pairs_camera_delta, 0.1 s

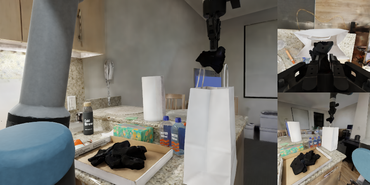R 268 -165 604, 2 100 6, -56 7 -83, 20. Camera 366, -3 -100 -6

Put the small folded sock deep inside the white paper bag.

position x=+5 y=+16 z=-1 rotation rx=+0.1 ry=+0.2 rz=-0.1 grip=-20
